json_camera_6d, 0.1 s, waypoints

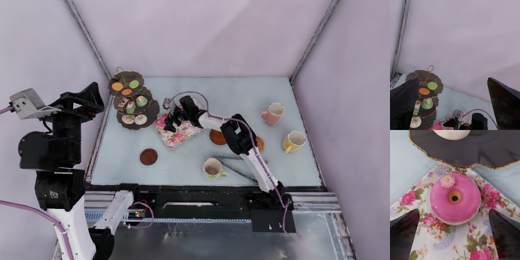R -152 -47 1087, -89 6 46, 20 -83 51, 84. L -307 -103 527, -17 -95 25, 92 -24 -31, 83. Camera 951, -2 -51 -86
{"right": {"position": [-0.152, -0.047, 1.087], "rotation": [-0.412, -0.549, -0.727, 0.203, -0.833, 0.514], "gripper": 0.084}, "left": {"position": [-0.307, -0.103, 0.527], "rotation": [-0.362, -0.181, -0.915, 0.918, -0.243, -0.314], "gripper": 0.083}}

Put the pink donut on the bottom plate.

{"right": {"position": [-0.164, -0.046, 1.095], "rotation": [-0.406, -0.549, -0.730, 0.222, -0.835, 0.504], "gripper": 0.084}, "left": {"position": [-0.309, -0.104, 0.538], "rotation": [-0.353, -0.218, -0.910, 0.921, -0.255, -0.296], "gripper": 0.084}}
